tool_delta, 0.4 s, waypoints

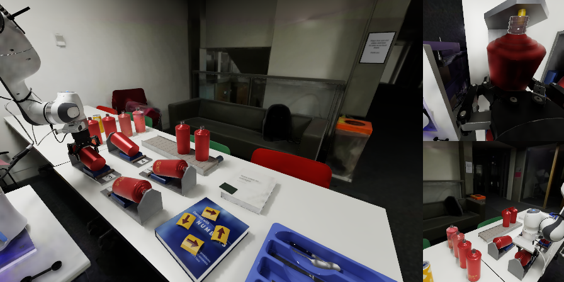R -652 491 833, 5 100 -2, 52 -1 85, 84. Camera 570, 1 41 91, 100 -2 0

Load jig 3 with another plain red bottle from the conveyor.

R501501503501500500460
